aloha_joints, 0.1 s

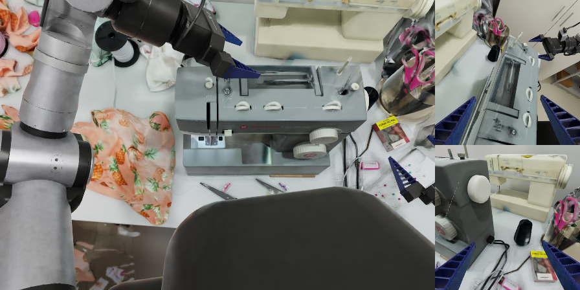R joints 53 -42 -30 -111 30 -43 -12, 243 -428 203, 91 33 -26, 34 -94 0, 103. L joints -75 28 -19 -69 96 90 112, 425 -77 359, -14 -83 -54, -90 -13 42, 103. Camera 136 15 850, 26 -3 -97, -13 -99 0
[-1.311, 0.491, -0.325, -1.196, 1.680, 1.565, 1.950, 1.00, 0.917, -0.738, -0.529, -1.934, 0.529, -0.754, -0.217, 1.00]

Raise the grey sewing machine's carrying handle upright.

[-1.427, 0.398, -0.364, -1.016, 1.671, 1.589, 1.995, 1.00, 0.917, -0.738, -0.529, -1.934, 0.529, -0.754, -0.217, 1.00]
